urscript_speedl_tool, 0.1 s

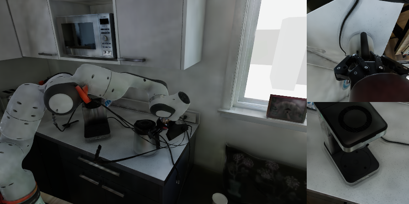R -7 561 890, -40 82 41, -72 -1 -70, 47. Camera 696, -1 37 93, 100 2 0

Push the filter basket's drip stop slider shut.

speedl(in_tool([-0.098, 0.004, -0.179, 0.00, 0.00, 0.00]), a=5)
rq_move(119)
